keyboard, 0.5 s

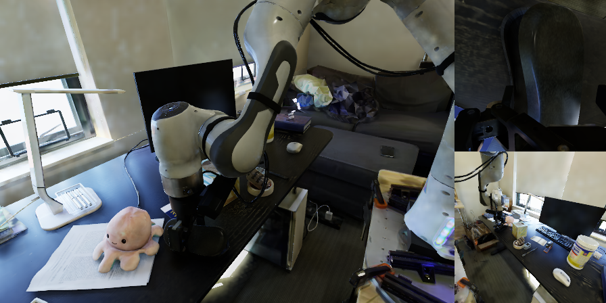R -107 468 447, 1 100 3, -33 3 -94, 87. Camera 519, -2 44 90, 100 5 0

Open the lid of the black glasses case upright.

> r1 s1 x40
